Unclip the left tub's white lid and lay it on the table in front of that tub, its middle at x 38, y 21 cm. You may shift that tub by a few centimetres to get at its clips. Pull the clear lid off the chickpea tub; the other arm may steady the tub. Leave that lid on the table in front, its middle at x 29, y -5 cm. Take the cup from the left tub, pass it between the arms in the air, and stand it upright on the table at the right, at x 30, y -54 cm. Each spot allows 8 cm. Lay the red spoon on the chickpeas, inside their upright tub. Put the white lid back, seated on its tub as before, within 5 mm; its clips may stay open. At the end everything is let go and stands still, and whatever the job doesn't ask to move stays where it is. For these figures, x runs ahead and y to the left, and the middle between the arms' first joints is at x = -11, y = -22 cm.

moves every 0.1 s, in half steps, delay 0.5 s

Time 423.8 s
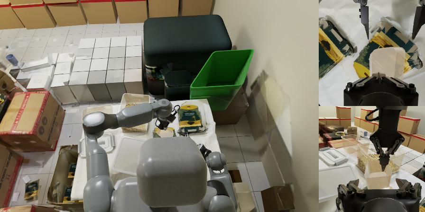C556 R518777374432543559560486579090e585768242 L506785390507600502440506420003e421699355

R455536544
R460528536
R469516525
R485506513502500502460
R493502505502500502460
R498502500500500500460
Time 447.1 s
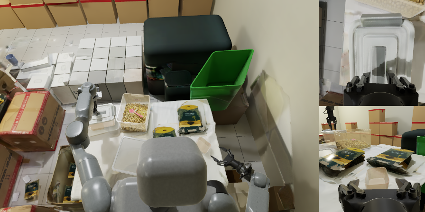C556 R589812365433531568571500570088e599756237 L379801434490599505521507403039e401710345

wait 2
L500494500500500500505
L500486500500500500505
L502474498500500500540
L500462500500500500540
L503444492500500500535
L506432482500500500516
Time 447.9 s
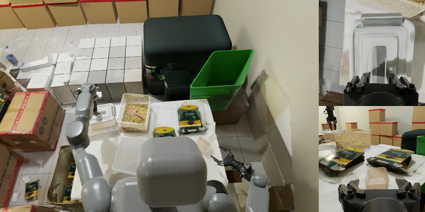C556 R589812365433531568571500570088e599756237 L379801434490599505521507403042e400709344

L514432465500502500506
L525440452
L524456456
L521466470e465462470
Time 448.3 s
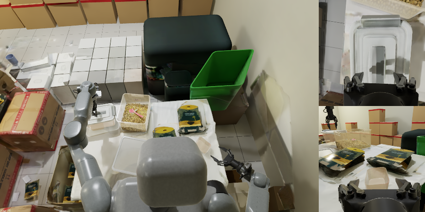C556 R589812365433531568571500570088e599756237 L379794432490599504522506403085e395706341

L512480485e483470486
L496488496
L496494500
L496494500
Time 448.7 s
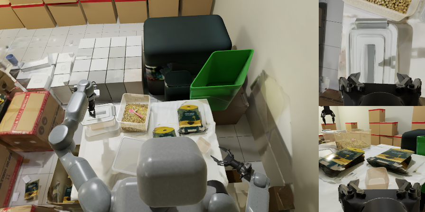C556 R589812365433531568571500570088e599756237 L382786425491599504522506403088e386701335

L496494500
L496494500
L498494502
L500496502
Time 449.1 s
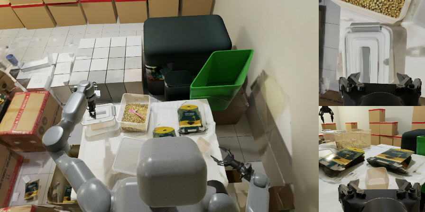C556 R589812365433531568571500570088e599756237 L384784423491599504521506402088e383698333

hold
hold
hold
hold
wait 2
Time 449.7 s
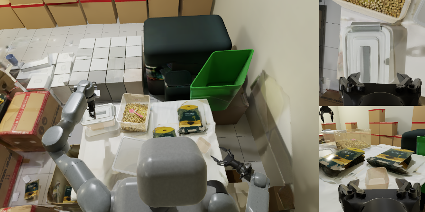C556 R589812365433531568571500570088e599756237 L383783423491599505521506402088e383698333

hold
hold
hold
hold
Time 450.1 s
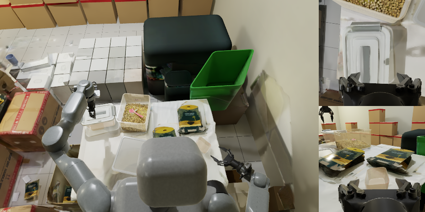C556 R589812365433531568571500570088e599756237 L383783423490599505521506402088e383698333

hold
hold
hold
hold
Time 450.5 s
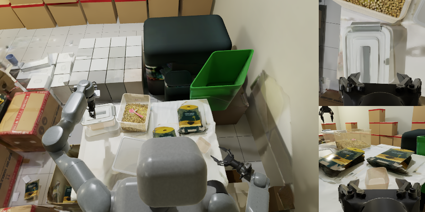C556 R589812365433531568571500570088e599756237 L383783423490599505521506402088e383698333

done
